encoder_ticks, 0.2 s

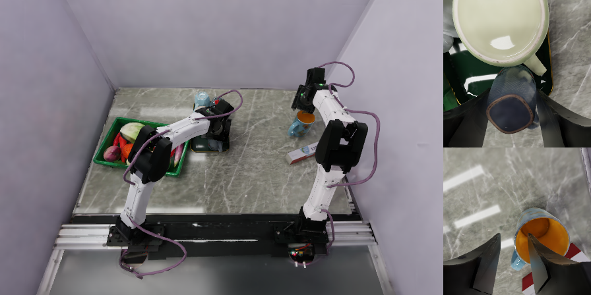R joints -6 120 104 -37 7 14, 519 -376 137, 58 -18 -80, -36 -93 -5, 42. L joints -40 127 102 -40 -14 -23, 406 10 68, 48 -8 -87, -21 -98 -2, 65. Camera -124 9 863, 51 -3 -86, -2 -100 2
1983,3417,3227,1624,2130,2208,42,1596,3491,3207,1594,1887,1785,65

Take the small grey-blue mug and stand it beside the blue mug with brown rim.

1985,3388,3278,1508,2062,2258,50,1609,3377,3183,1553,1934,1767,24
